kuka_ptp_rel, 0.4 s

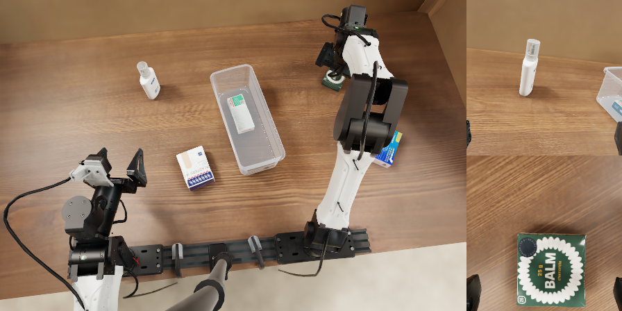R joints -15 130 105 -42 9 17, 508 -405 71, 34 -24 -91, -56 -83 0, 89. L joints 0 2 0 -4 12 -9, 241 214 175, 97 -21 -11, -19 -96 19, 95. Camera -39 -44 858, 35 -2 -94, -8 -100 -1

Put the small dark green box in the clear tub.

R: PTP_REL {A1 -0.43, A2 2.75, A3 -3.41, A4 5.57, A5 -0.04, A6 0.05}
R: GRIP(89.9)
